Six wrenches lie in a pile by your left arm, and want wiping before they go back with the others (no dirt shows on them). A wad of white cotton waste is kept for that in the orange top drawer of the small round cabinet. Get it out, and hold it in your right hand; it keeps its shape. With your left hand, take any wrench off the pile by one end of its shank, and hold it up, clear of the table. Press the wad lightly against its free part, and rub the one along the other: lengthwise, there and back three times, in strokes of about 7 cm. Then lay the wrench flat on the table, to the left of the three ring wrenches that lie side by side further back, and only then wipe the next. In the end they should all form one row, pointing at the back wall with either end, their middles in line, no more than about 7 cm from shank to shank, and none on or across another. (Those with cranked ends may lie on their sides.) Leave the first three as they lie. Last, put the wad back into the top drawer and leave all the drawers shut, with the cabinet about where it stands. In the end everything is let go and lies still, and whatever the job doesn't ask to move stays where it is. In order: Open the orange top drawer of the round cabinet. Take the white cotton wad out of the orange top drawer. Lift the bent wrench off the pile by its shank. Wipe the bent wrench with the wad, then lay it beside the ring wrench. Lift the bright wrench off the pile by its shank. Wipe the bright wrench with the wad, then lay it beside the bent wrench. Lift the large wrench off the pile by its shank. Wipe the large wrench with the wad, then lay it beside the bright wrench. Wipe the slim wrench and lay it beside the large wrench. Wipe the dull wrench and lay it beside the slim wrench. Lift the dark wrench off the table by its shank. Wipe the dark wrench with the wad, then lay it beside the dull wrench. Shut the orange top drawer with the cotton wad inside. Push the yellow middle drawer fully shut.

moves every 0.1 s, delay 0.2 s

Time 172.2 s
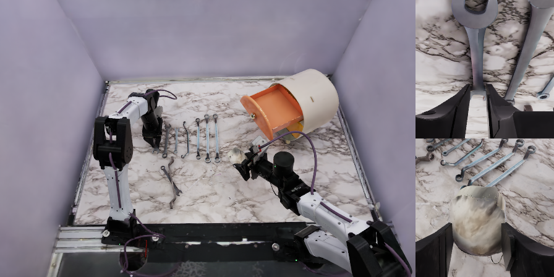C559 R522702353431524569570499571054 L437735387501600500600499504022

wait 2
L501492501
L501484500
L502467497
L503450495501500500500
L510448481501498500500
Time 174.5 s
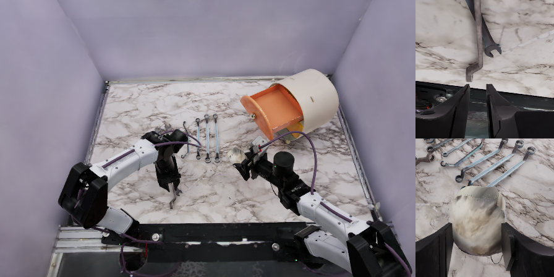C559 R522702353431524569570499571054 L460722332500600498597501525022

L502499496
L501499497
L501499498
hold
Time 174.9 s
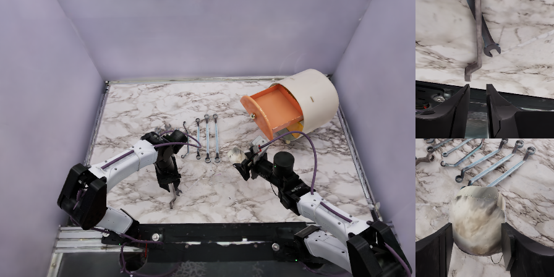C559 R522702353431524569570499571054 L461721332501600499596500527022

hold
hold
L503508503501500499500
L505516506502500497500
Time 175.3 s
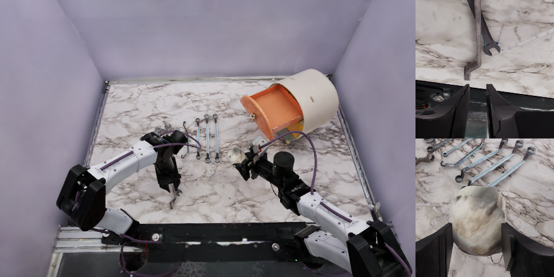C559 R522702353431524569570499571054 L461721332501600499596500527022

L505525505
L504530504
L504527503500500499500
L503523502
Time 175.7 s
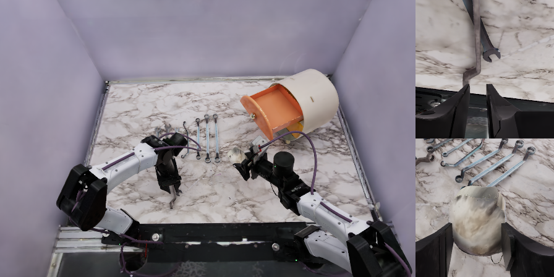C559 R522702353431524569570499571054 L461727331502600500596498527022

L503517502499500500500
L501515500498500501500
L501511500
L500508499
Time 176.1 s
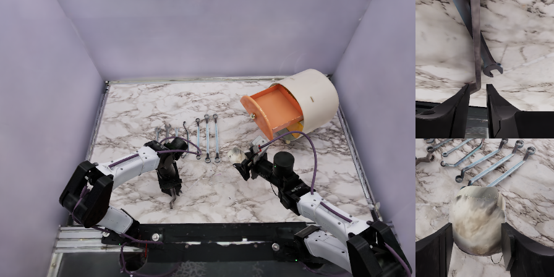C559 R522702353431524569570499571054 L461732331502600500596498527022

L500505500
L500504499
L500503499
L500503499
